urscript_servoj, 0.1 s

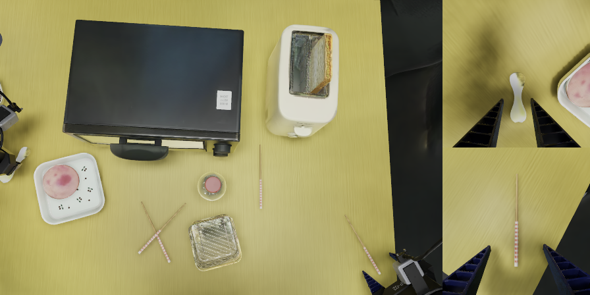R joints -17 -99 90 -111 93 19 66, 150 -406 30, 42 28 -86, 51 -86 -2, 79. L joints -53 63 -67 -46 97 59 131, 398 473 30, 6 -4 -100, -55 -84 1, 43. Camera 300 3 872, 15 -4 -99, 0 -100 4
servoj([-0.2893, -1.7270, 1.5674, -1.9346, 1.6230, 0.3259, 1.1566]) # right
rq_move(61) # right
servoj([-0.9280, 1.0978, -1.1758, -0.7987, 1.6963, 1.0286, 2.2838]) # left
rq_move(149) # left

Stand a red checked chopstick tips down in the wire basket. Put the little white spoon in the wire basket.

servoj([-0.2873, -1.7224, 1.5723, -1.9228, 1.6443, 0.3292, 1.1768]) # right
rq_move(57) # right
servoj([-0.9300, 1.0899, -1.1734, -0.7801, 1.6995, 1.0310, 2.2907]) # left
rq_move(148) # left
